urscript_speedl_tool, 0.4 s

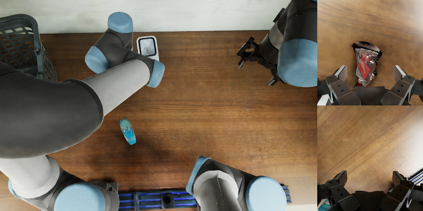R 291 554 325, 0 100 1, 79 0 -61, 85. L -126 821 448, -8 99 -13, -95 -12 -30, 85. Camera 894, 2 93 37, 100 -2 0

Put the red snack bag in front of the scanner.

speedl(in_tool([0.000, 0.000, 0.000, 0.00, 0.00, 0.00]), a=5) # right
rq_move(0) # right
speedl(in_tool([-0.156, 0.168, -0.207, 0.13, -0.01, -0.74]), a=5) # left
rq_move(0) # left
